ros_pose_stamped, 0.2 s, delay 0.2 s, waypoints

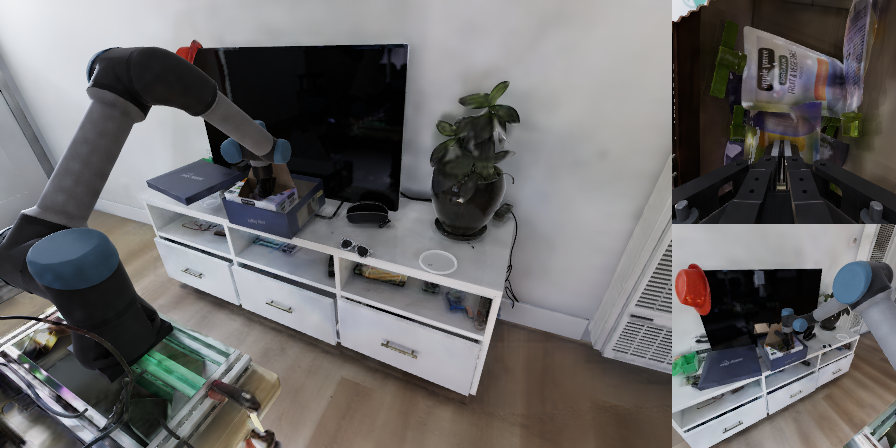R 700 195 101, 0 -1 -100, 99 13 0, 2. Camera -180 -632 698, 73 44 -52, 48 -87 -6
pose: {position: {x: 0.7003, y: 0.1946, z: 0.1015}, orientation: {x: 0.659, y: 0.752, z: -0.003, w: 0.000}}
gripper: {position: 0.0023}

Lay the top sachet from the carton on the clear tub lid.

pose: {position: {x: 0.6989, y: 0.1972, z: 0.1115}, orientation: {x: 0.659, y: 0.752, z: -0.002, w: 0.001}}
gripper: {position: 0.0302}
